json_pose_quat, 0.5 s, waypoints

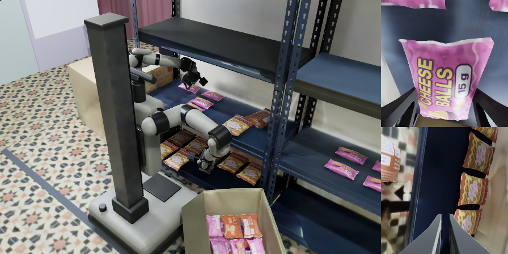R 250 -210 365, 52 37 -77, 78 17 60, 8. L 538 160 621, 17 25 -95, -98 -6 -19, 60. Camera -892 -1052 1592, 63 53 -56, 65 -76 0
{"right": {"position": [0.250, -0.210, 0.365], "rotation": [0.105, 0.559, 0.757, 0.321], "gripper": 0.008}, "left": {"position": [0.538, 0.160, 0.621], "rotation": [0.150, -0.729, 0.668, 0.021], "gripper": 0.060}}

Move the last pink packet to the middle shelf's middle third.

{"left": {"position": [0.538, 0.004, 0.627], "rotation": [0.173, -0.705, 0.687, -0.025], "gripper": 0.056}}
